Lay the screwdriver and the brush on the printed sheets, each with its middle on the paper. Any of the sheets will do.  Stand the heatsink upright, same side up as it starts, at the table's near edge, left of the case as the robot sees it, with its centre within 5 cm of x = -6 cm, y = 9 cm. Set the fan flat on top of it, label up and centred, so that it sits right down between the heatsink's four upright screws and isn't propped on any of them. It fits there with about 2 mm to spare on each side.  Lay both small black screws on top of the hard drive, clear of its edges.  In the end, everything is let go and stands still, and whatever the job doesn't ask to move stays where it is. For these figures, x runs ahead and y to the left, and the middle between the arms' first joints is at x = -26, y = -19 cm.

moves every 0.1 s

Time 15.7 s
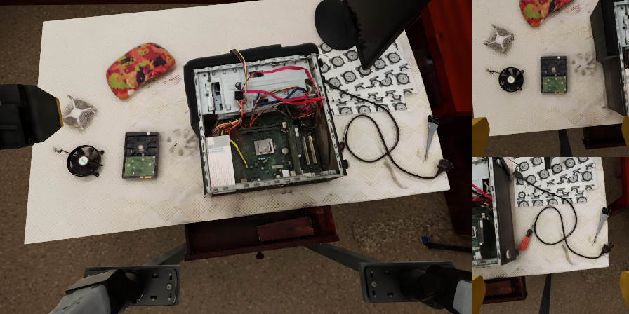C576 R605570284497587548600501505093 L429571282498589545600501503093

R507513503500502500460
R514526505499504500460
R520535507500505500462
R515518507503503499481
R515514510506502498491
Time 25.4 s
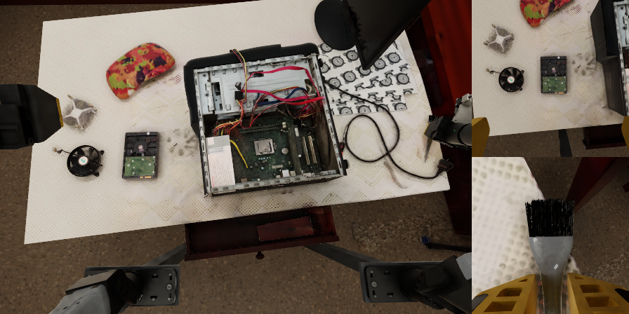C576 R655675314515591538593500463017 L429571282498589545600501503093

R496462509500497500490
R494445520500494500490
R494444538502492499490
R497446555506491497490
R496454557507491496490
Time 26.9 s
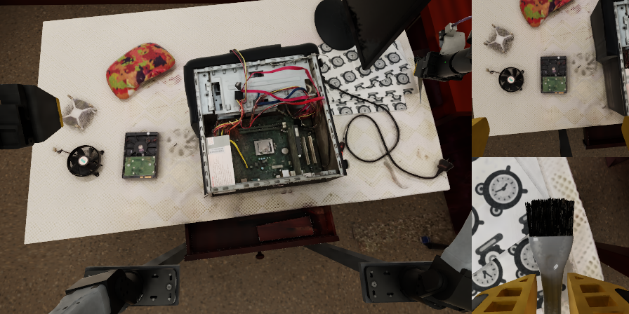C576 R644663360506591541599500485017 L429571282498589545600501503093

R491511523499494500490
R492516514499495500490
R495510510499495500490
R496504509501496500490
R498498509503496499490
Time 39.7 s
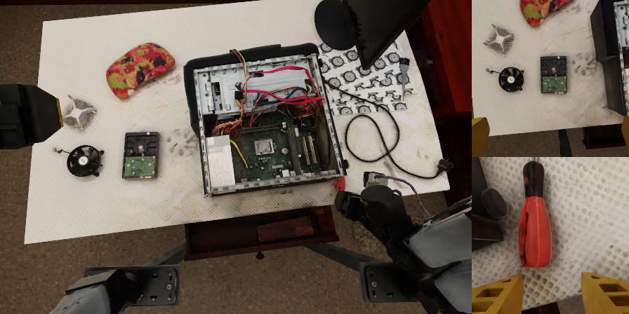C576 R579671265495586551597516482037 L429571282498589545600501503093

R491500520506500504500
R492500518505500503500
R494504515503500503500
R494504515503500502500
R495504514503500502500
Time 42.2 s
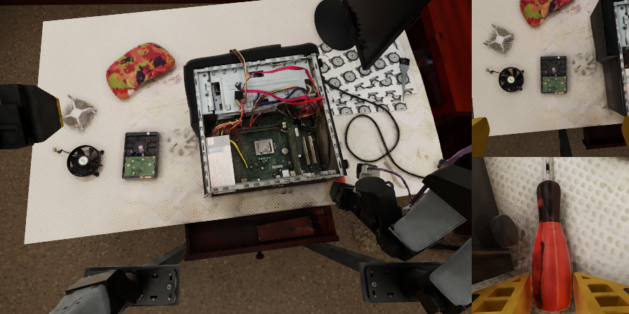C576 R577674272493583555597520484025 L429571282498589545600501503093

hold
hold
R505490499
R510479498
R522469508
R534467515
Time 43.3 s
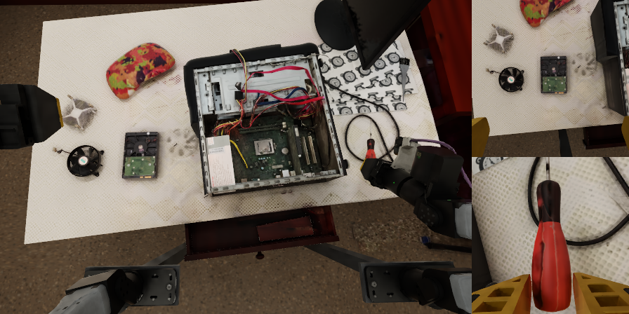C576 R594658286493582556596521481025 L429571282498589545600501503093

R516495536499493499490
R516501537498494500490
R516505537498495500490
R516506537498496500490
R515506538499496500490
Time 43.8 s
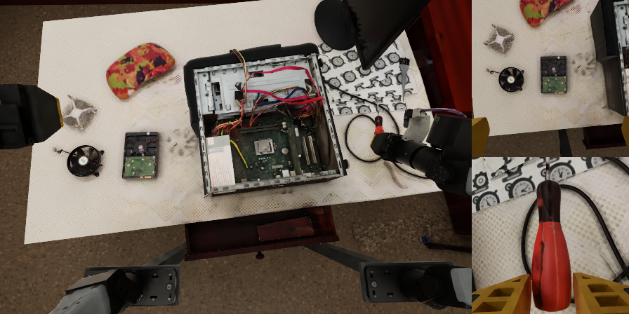C576 R601657302491583556597521485025 L429571282498589545600501503093

R516505540499496500490
R517505540499497500490
R517506540499497500490
R517507539499497500490
R517509538498497501490
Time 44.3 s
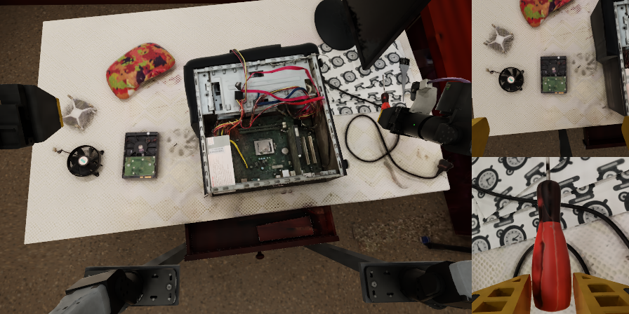C576 R608656320490582556597520488025 L429571282498589545600501503093

R518510538498497501490
R518510538498497501490
R517510538498497501490
R517512538498497501490
R517513538498498501490
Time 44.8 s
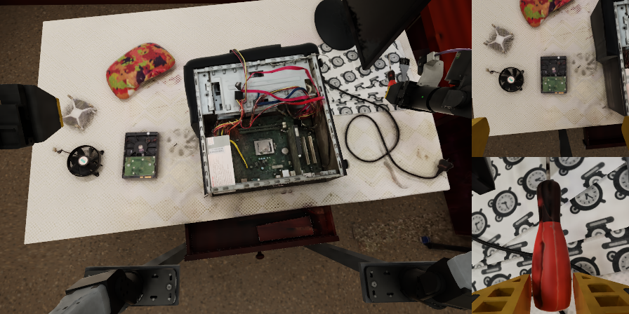C576 R615655338488582556597520491025 L429571282498589545600501503093

R517515536497498501490
R514526528497498501490
R511534519497498501490
R507540511497499502490
R505535506497499502490
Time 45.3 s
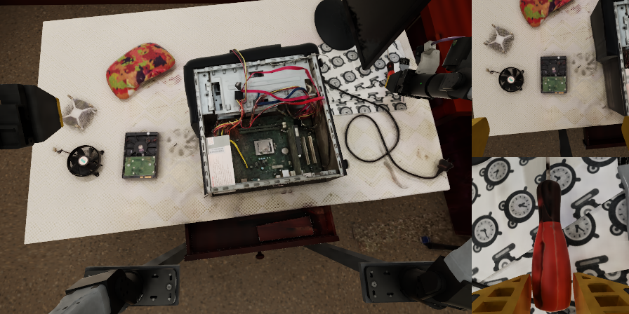C576 R620662347487583554597521491025 L429571282498589545600501503093

R504528506
R503522506
R503521506
R503521506
R504520507
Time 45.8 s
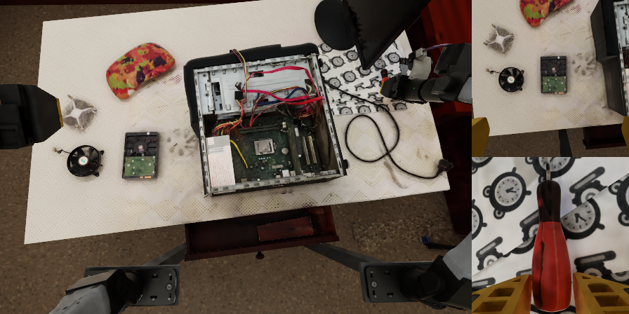C576 R619669346486585551597521491025 L429571282498589545600501503093

R504517509504500500490
R505515510504500499490
R505514510504500499490
R504514510504500499490
R504513510504500499490
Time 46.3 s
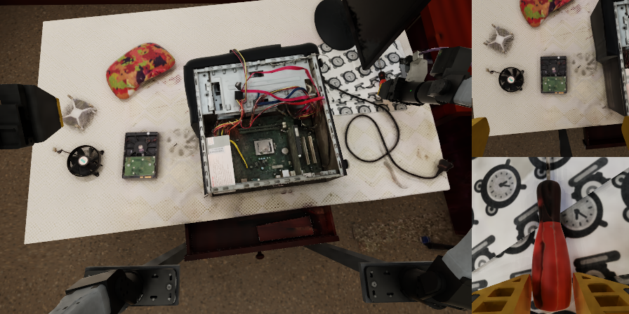C576 R619671346486585551597521491025 L429571282498589545600501503093

R504512509504500499490
R504510509504500499490
R504509509504500499490
R504510509504500500490
R504510508504500500490
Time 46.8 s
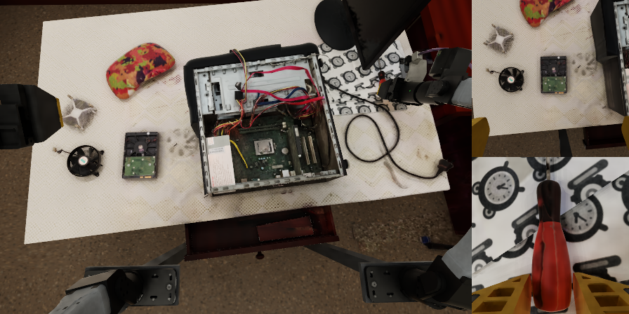C576 R620672348486584552597521491025 L429571282498589545600501503093

R504508506
R503505503
R502504501
R501503499
R500503498
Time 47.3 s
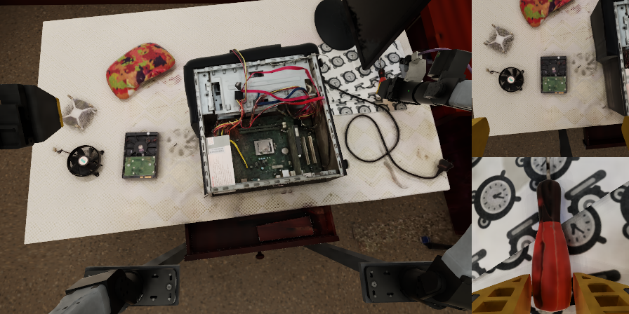C576 R621673350486582555597522492025 L429571282498589545600501503093

R500503497
R500503498
R500503498
R500503498
R500503497
R500502497
R500502497
R500502497
R500502497498500500515
R500502497498500500515
R500501498498500500513
R500497499
R500484498
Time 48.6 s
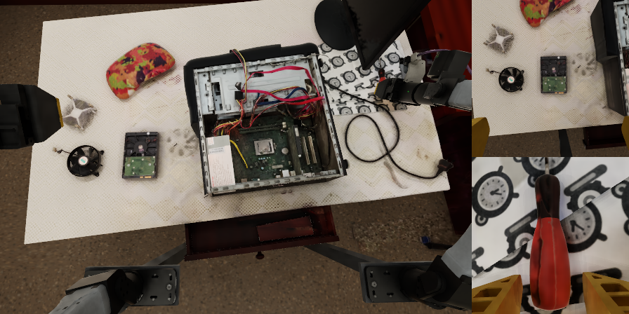C576 R620674349486583554597522492039 L429571282498589545600501503093

R500471497
R503460486
R506448477
R510440470503500498500
R510437470505499498500
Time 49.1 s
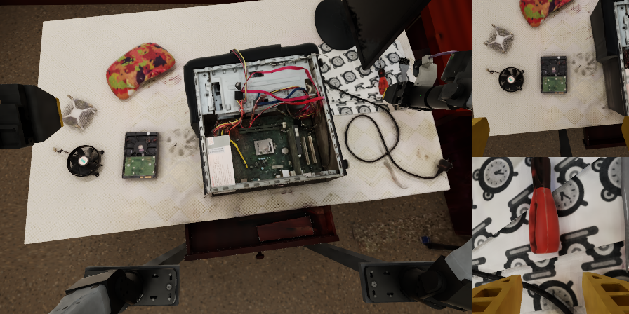C576 R623666340486586550597522489039 L429571282498589545600501503093

R506450482506499498500
R500466493505498499500
R495479500504497500500
R493483500503497501500
R493483500503497501500
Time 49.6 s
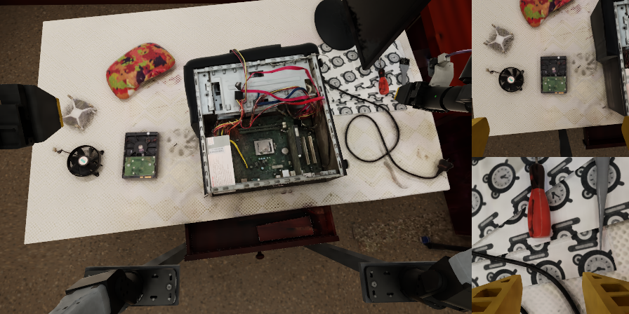C576 R625660336487585551597521490039 L429571282498589545600501503093

R494483501504498501500
R495483502504498500500
R497483504504499500500
R498489504503499499500
R499496502
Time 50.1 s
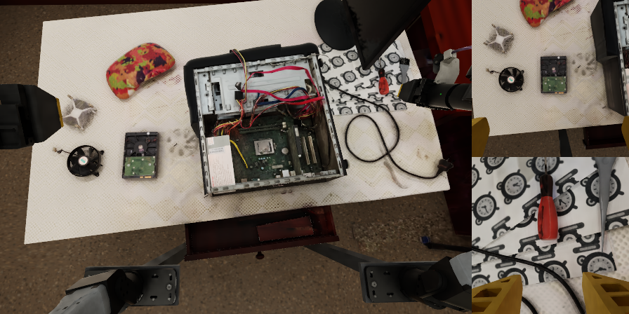C576 R624655337486583554597521492039 L429571282498589545600501503093

hold
R500503500
R500502500
R500502500
R500502500
R500502500
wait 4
L503515502500505500460
L506529505500510500460
L508540506501514499460
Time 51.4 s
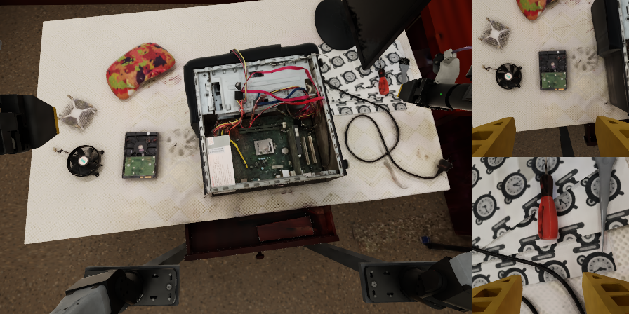C576 R624655336486583554597521492039 L429579282500591541600500499049

L508525508505513499471
L509520511508514500481
L509521513509515500500
L510531512508517499500
L508522511507514499500
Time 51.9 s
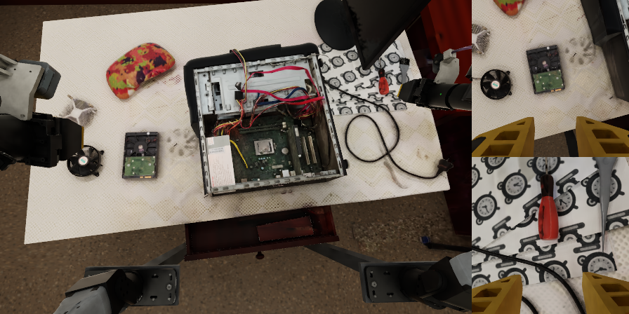C576 R624655336486583554597521492039 L432594283508592539599499484026

L508521513508515499500
L509523514509516499500
L510533512507518498500
R501502499 L508523510506514498500
L508522513507515498500
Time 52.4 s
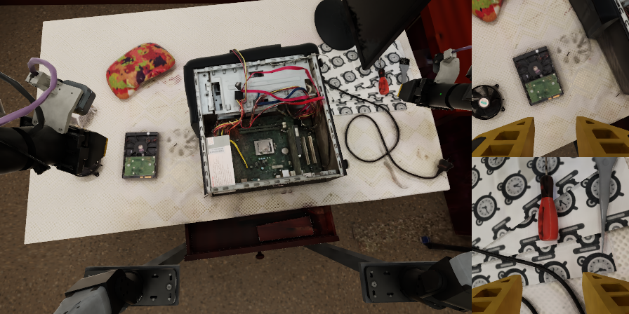C576 R624655337487583554597521492039 L435606285515590540595499468026

L509528514507516498500
L511541512504518498500
R500502499 L509531510503514498500
L509528512505515498500
L510530513506516498500
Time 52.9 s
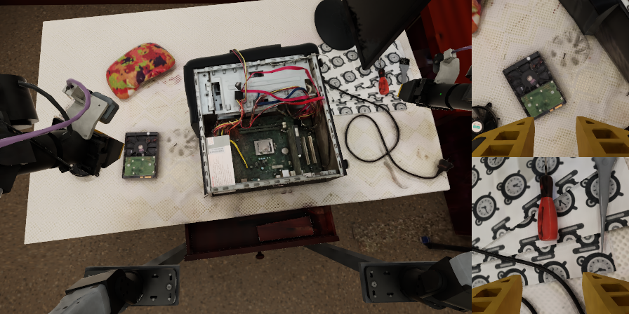C576 R624655337487583554597521492039 L437619288522590539589499453026

L512540512505518497500
L510531509504515497500
L511529510505515497500
L512530512506516497500
L513539510505518497500
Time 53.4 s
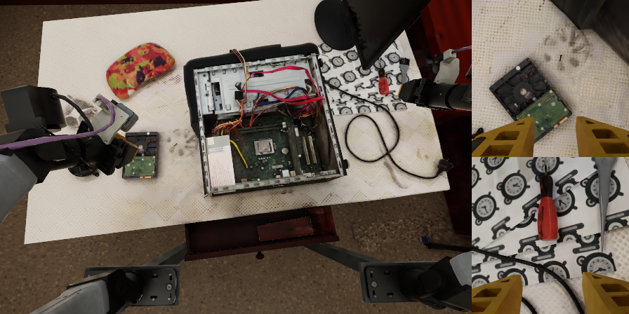C576 R624655337487583554597521492039 L439634290529589535580498440026

L512531506503515497500
L512530507504516497500
L514531510505517497500
L516540509504519496500
L515532504503515496500
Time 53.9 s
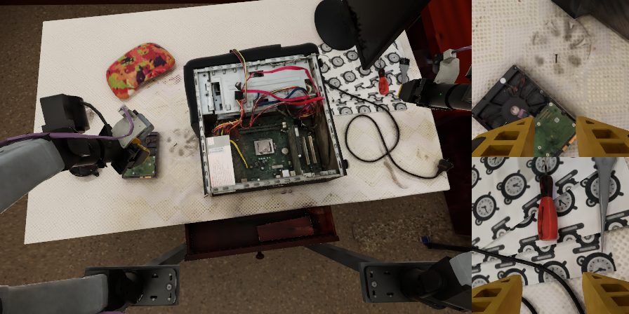C576 R624655337487583554597521492039 L441649293535589530569497428026

L517529505504513496500
L518526507504511496500
L519529507503511496500
L517524503502509496500
L515518505503506496500
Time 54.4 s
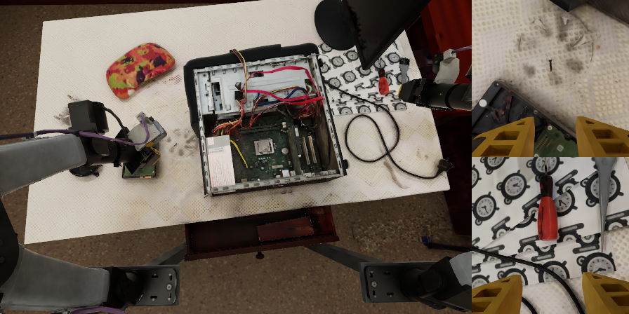C576 R624655337487583554597521492039 L444660295538588528562499421026

L514514505503504496500
L515514503501504496500
L514513500500503496500
L513512499499502496500
L512510500499501496500
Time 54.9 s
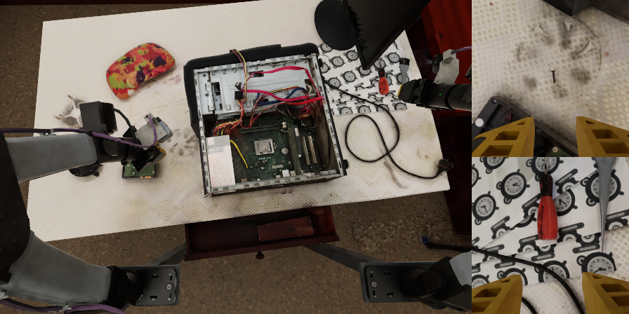C576 R624655336487583554597521492039 L446663297538588529559501419026

L512511499499501496500
L511511499499501496500
L510509498498501496500
L509507497498500496500
L508504497498500496500
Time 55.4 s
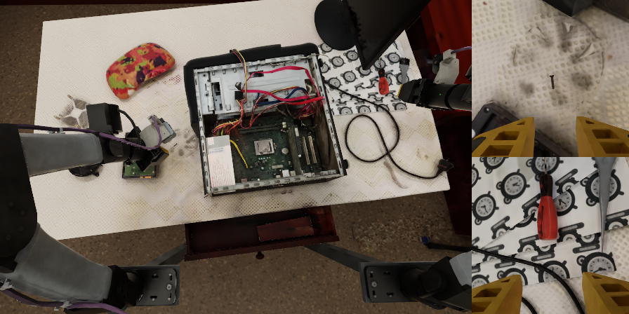C576 R624655336487583554597521492039 L448666298539587530559501419026

L508503497498501496500
L508504496498501496500
L508504496498501496500
L507503497498501497500
L505500498
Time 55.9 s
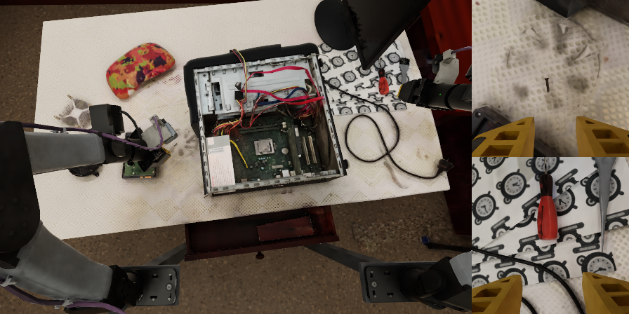C576 R624655336487583554597521492039 L449667297540587528559499419026

L503499499
hold
hold
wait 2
L502504504
L505507510
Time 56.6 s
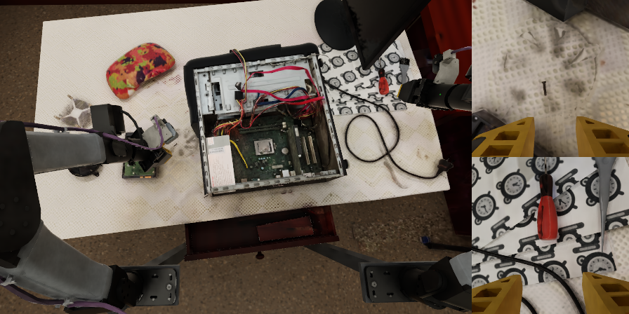C576 R624655336487583554597521492039 L450668298542587528558498419026

L508511514
L507511516
L504507514
L501506512503498501500
L501506511503498501500
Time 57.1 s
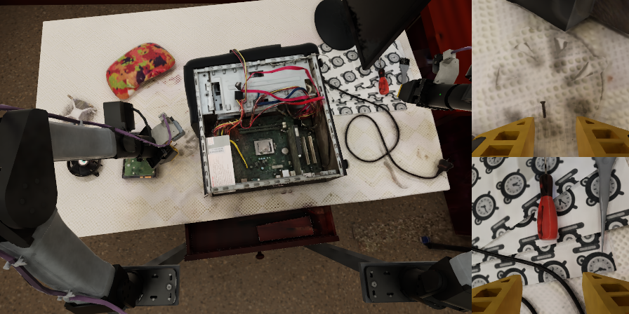C576 R624655336487583554597521492039 L453672300543587526558495419026

L501508510503499501500
L500506509
L500504510503499502500
L500504511503499502500
L500505510503499502500
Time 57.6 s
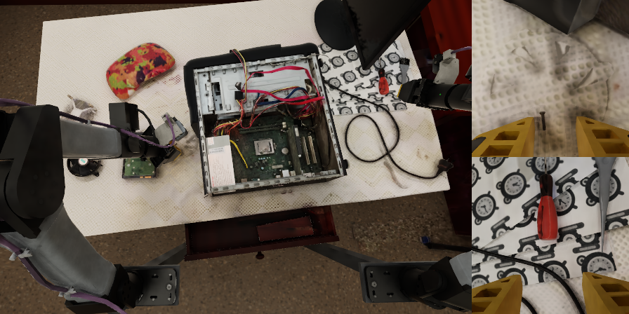C576 R624655336487583554597521492039 L455674301543586526558495419026

L499506509503499502500
L498505508503499502500
L497503508503499502494
L497501508502500502494
L497501506502500502500
